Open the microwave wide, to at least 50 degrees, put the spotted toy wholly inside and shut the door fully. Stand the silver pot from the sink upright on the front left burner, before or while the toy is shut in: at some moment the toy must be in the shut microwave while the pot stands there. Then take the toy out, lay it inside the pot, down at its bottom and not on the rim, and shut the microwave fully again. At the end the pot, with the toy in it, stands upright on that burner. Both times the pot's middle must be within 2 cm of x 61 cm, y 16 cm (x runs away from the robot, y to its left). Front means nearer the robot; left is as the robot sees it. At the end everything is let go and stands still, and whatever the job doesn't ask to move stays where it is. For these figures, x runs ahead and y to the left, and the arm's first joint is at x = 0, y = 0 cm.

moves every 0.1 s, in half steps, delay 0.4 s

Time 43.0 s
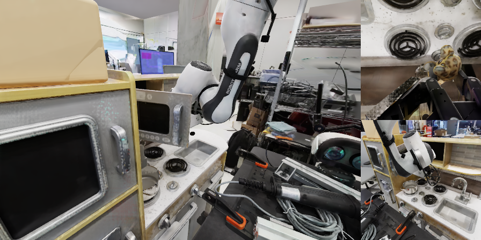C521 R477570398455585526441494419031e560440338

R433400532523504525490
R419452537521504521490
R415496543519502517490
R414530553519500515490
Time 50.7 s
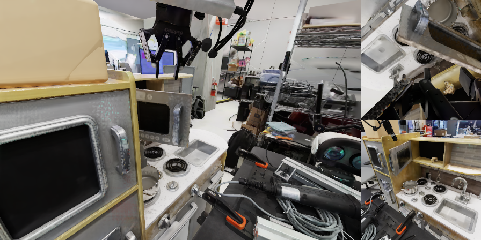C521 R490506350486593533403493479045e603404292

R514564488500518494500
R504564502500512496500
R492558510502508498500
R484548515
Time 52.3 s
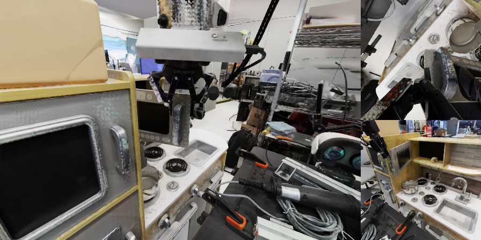C521 R500527337501595530400501500044e598405293

R487502518
R486500514
R486500510
R486498506
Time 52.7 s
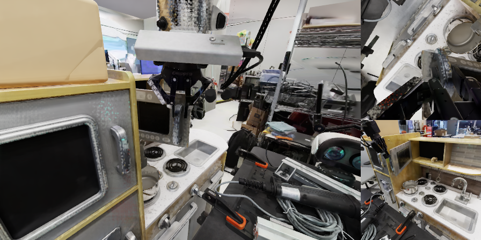C521 R499527338499595530400499500026e597405293

R490496502
R494496500
R500496500500500500474
R502498500500500500474
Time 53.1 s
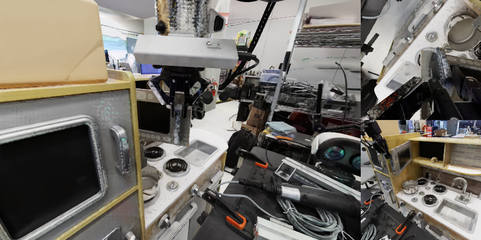C521 R498528339500595531400499501026e596405294

R504498500500500500476
R496498498500498502483
R498498498500498502483
R496498498500498502483
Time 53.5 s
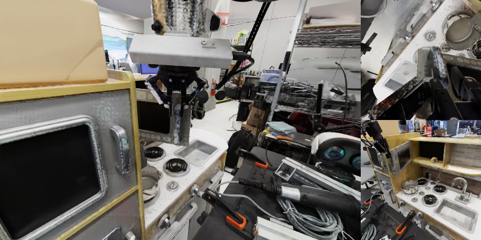C521 R497528340500595531400499501021e595405294

R498498498
R498498498
R498498498
R498498498
R498498498
R498498498
R498498498
R498498498
R498498498
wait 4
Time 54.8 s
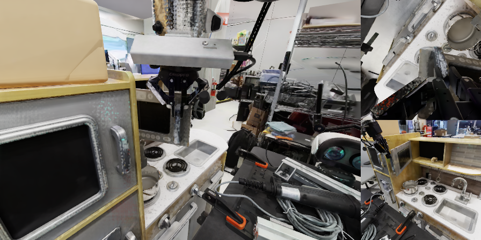C521 R498528340500595531400500501018e595405294

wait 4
R507498524500490500490
R514498548500478500490
R521498577500468500490
R523498595500462500490
R519498589500464500490
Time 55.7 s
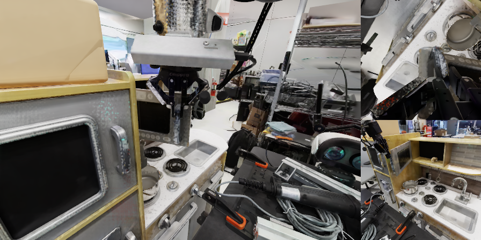C521 R498528340499595531400499501018e596405294

R513498592500464502490
R509498594500464502490
R505498586500468500490
R499498588500468500490
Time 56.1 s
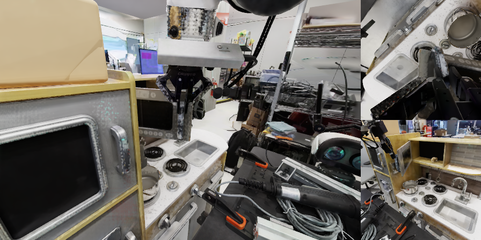C521 R501528349495595530401500485018e597405295

R495498590498466498490
R493498586498468498490
R487498592498466498490
R481498597498466498490
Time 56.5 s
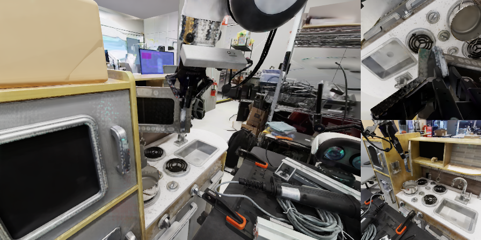C521 R503528362488595530406499466018e597405298

R479498591498468498490
R473498595498466498490
R467498597498466498490
R465498591498468498490
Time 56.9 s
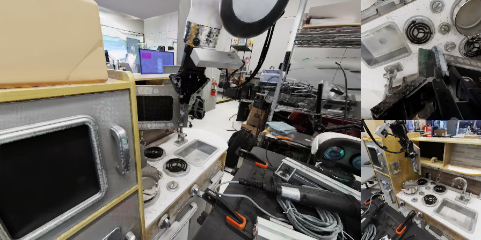C521 R502528374482595527414498450018e595406302

R459498591498466498490
R453498594498464498490
R453498584496468498490
R449498580496468496490
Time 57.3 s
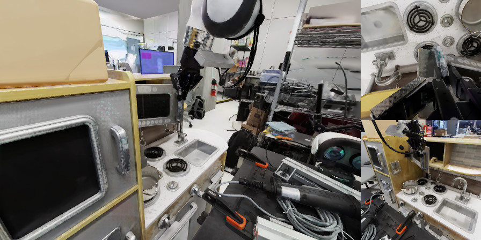C521 R500528387478595524424499435018e589408308

R448498572494472496490
R450498564492474496490
R456498554492478498490
R465498537492486498490
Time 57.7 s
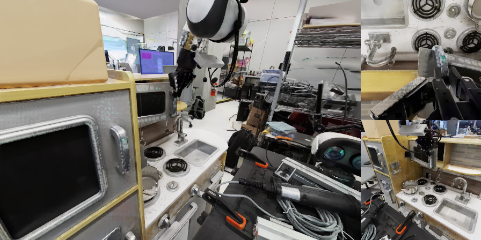C521 R495528399474594521438501422018e584412314

R471500529490490500490
R475500523490492498490
R475500519490492500490
R477500517490494498490
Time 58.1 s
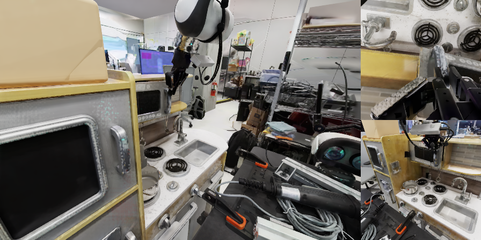C521 R489528408472594519450502414018e579416320

R478500515490494500490
R478500515490494498490
R478500513488494500490
R482500511488496500490
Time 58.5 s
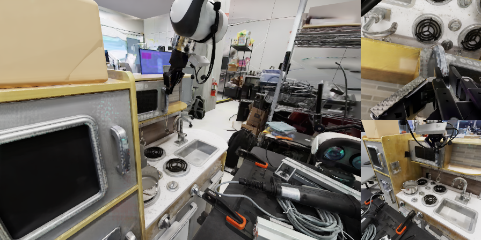C521 R486528412472594517455503411018e577418324

R486500506490498500490
R486500506490500500490
R486500506492502500490
R486500506492502500490
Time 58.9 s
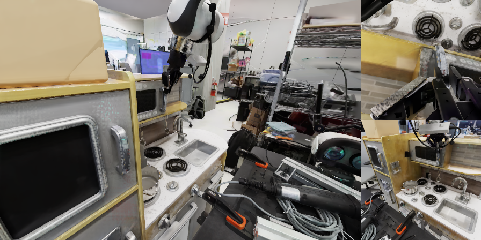C521 R484528414471594516459503409018e576419326

R486500506492502500490
R484500507492502502490
R484500507494502502490
R484500507
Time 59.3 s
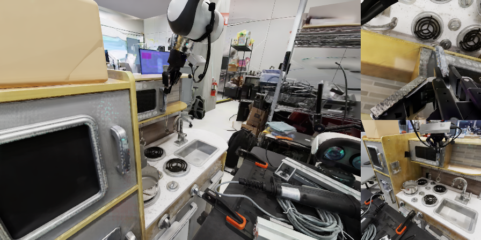C521 R484528414472595515460502408018e576419326

R484500507
R484500507
R484500507
R484500507
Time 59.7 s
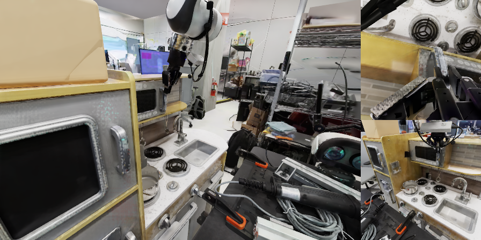C521 R484528414472595511460499408017e576420327

R484500507
R504500488502514504490
R521500467502526504490
R538500443502538504490
R555500418502544502490
R565500406502542500490
R572500387500544498490
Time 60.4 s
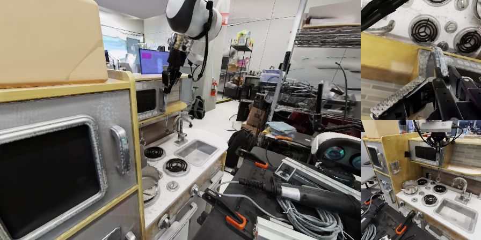C521 R484528414473596511459499409017e576420327

R572500377500546498490
R566500380500542500490
R560500372500542500490
R556500368500542502490
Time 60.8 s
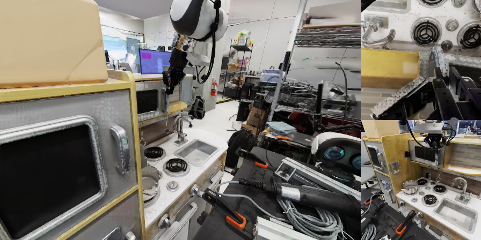C521 R488528409473595517444499417017e578417322

R548500374500538502490
R542500368500540504490
R535500365500540504490
R530500371500536504490
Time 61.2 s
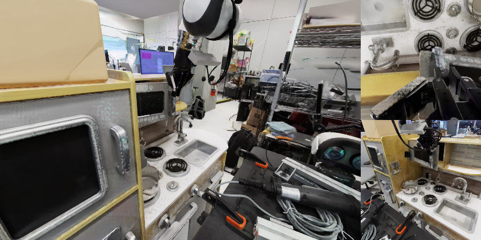C521 R495528398479595522429500430017e583412314

R523500365500538504490
R517500361500540504490
R511500368500538504490
R503500366500538504490
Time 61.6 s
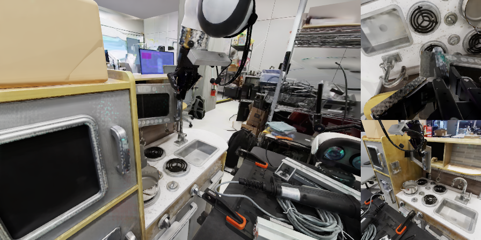C521 R500528385484595526416501445017e589408307

R497500364500538504490
R494500374500534504490
R486500378502532504490
R482500389502530504490
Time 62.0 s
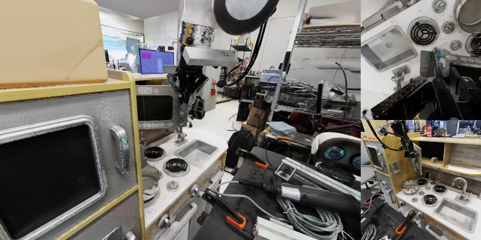C521 R502528372489595529407501463017e594406302

R479500401502526504490
R479500413504520504490
R482500437504512504490
R484500449504510504490
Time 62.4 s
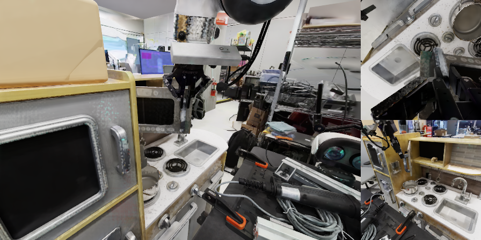C521 R502528358495596529402501482017e596405297

R485500459502508504490
R485500463502508504490
R485500465502508504490
R485500466502510502490
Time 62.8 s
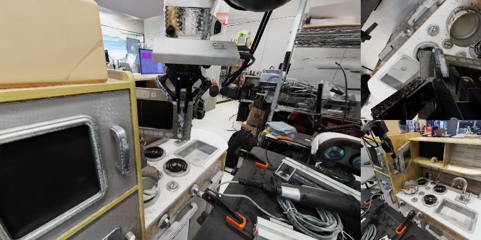C521 R500528347498595530400501493017e596405295

R485500468502510502490
R485500468502510502490
R487500474502508502490
R489500480
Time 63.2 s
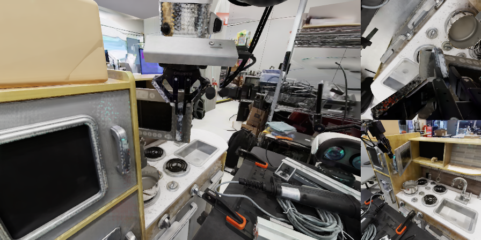C521 R499528344499595530400500497017e596405294

R492500486
R494500490502502502523
R494500490502500502523
R494500490502500502523
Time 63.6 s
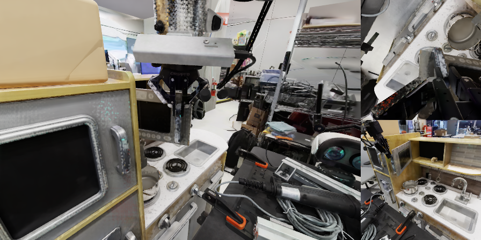C521 R498528340500595530400500501017e596405294

R502506490500502500514
R512516492500502498505
R522522491
R524522493
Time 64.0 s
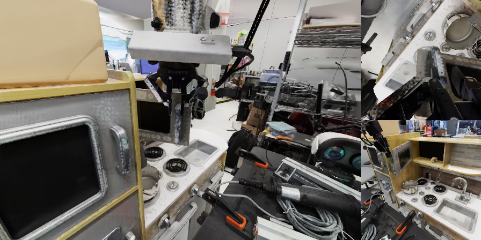C521 R496526340499595531400499502030e595405294

R522516497
R516508501
R510500504
R504496502
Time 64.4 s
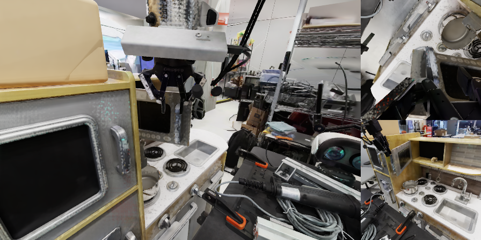C521 R495526339499595531400498501040e595405294

R502494500
R500494500
R500494500
R502494500
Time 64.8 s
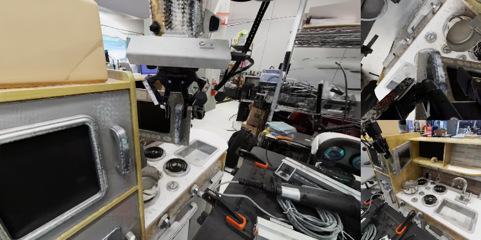C521 R497528339500595531400500503040e595406294

R502496500
hold
hold
hold
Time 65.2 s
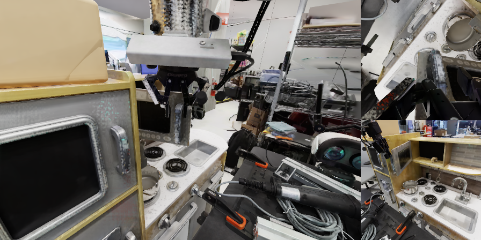C521 R497528339500595531400499502040e595405294

hold
hold
R504456494494498502500
R510410488488494506500
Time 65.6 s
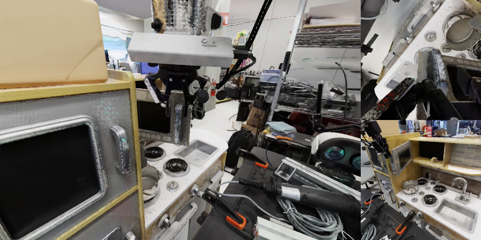C521 R497527339500595531400499502040e596405294

R524392499474488513500
R542392513465484517500
R559422528459480517500
R565452536455476518500
R561480538453472518500
R553494536453470518500
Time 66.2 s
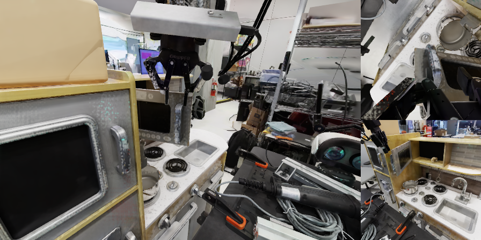C521 R497518339493597525400493500040e602405292

R539504541457464519508
R528508545463460519508
R506514552473456523510
R484520559483452525500
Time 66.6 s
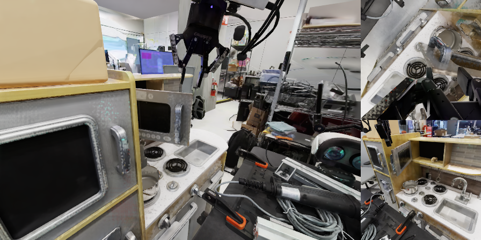C521 R506510348481598503402481493040e614404291

R460530561495452526506
R444536562505454528500
R428542559513458532506
R418546561521464535500
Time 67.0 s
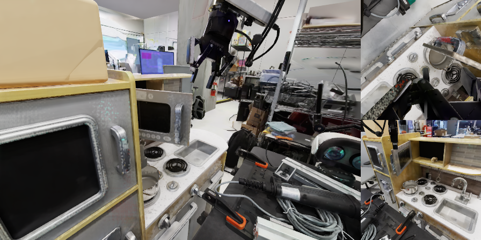C521 R512511356471594484408468479050e615405296

R412550561527468537509
R410552563531472537500
R408552565533478535507
R408552569535482531500
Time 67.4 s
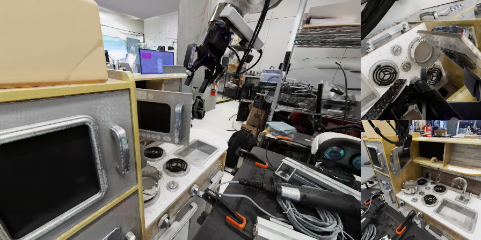C521 R506517364458588478423453458059e606405302

R420544563529486523500
R418544567533488519500
R414544571535490517500
R418540569535492515500
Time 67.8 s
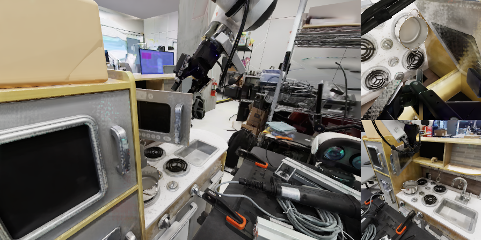C521 R497523370445582484436447444065e596406305

R418544573538494513508
R419546581542496511508
R426542573538498509507
R427542579540498505500
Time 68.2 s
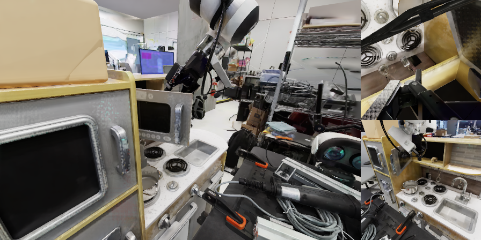C521 R488528378437578493445450433066e585409307

R425544583544500504500
R434536572538500503500
R438538570538500501500
R442536568536500499500
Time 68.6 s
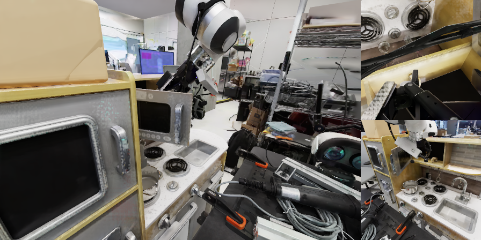C521 R480533386433574506449460424074e575414309

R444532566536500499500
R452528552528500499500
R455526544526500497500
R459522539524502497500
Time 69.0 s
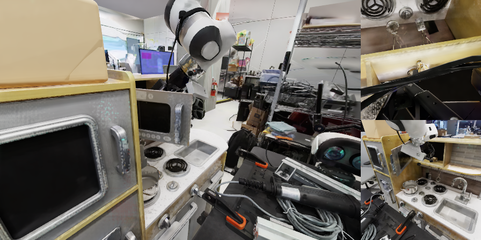C521 R473536394432571520449474418075e566419311

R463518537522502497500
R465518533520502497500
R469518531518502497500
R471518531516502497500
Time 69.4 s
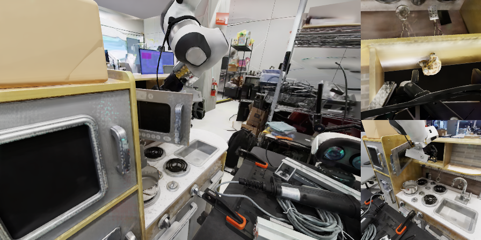C521 R469539401432568528449485415075e560424313

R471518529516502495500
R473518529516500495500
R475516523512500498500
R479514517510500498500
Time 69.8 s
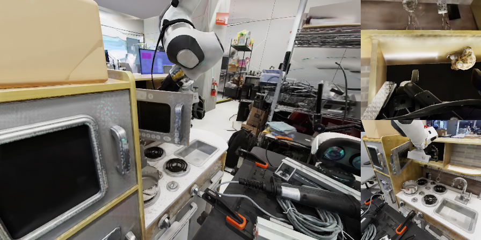C521 R466540404432565534449492415075e556427312

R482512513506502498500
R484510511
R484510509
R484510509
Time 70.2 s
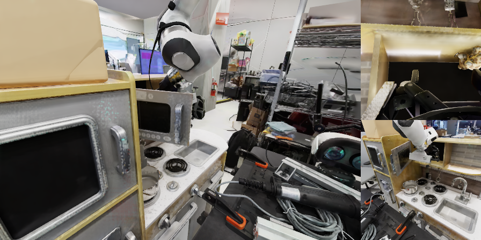C521 R465541406433564537449496414075e553430312

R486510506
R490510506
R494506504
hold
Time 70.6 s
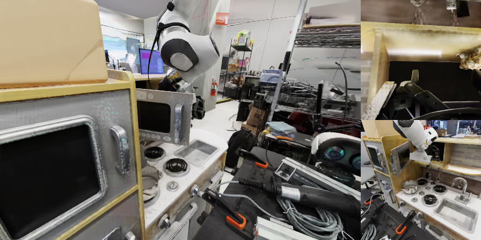C521 R464541407433564538448497414075e552431312

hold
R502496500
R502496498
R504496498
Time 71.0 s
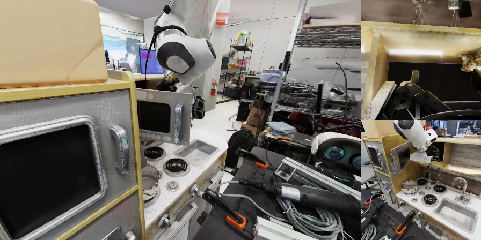C521 R463543408434564539448499415075e550433312

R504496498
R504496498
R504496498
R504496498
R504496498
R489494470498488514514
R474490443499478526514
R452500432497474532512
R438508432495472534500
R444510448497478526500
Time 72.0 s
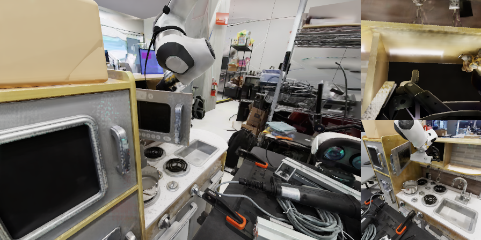C521 R462543408434564540448499415076e550433312

R437524472497486516500
R430540494498492508500
R422550507498494504500
R420554515498496504500
